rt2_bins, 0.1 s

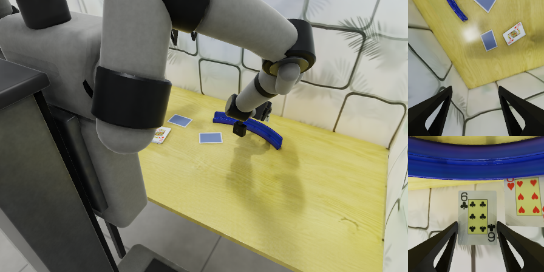R 549 -175 119, 84 -23 -50, 28 96 1, 60. L 555 140 303, 1 0 -100, -91 43 -1, 75. Camera -262 -383 644, 68 37 -63, 48 -88 0

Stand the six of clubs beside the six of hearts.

0 128 128 128 128 128 128 105 128 128 128 128 128 128 39
